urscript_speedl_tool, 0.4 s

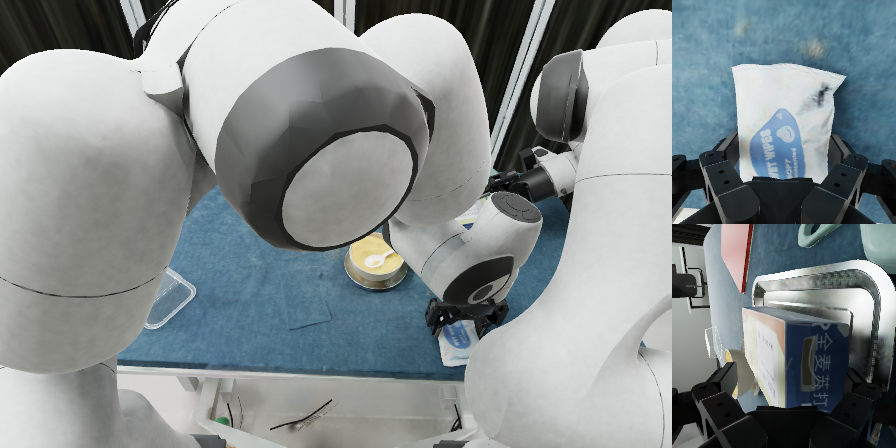R 360 619 679, -85 52 -7, 52 86 3, 85. L 253 675 387, 0 100 0, 100 0 3, 75. Camera 686, 2 71 71, 100 -2 0

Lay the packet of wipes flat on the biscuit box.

speedl(in_tool([-0.001, 0.025, -0.008, -0.42, 0.00, 0.00]), a=5) # right
rq_move(0) # right
speedl(in_tool([-0.002, -0.001, -0.108, -0.01, 0.00, 0.00]), a=5) # left
rq_move(149) # left
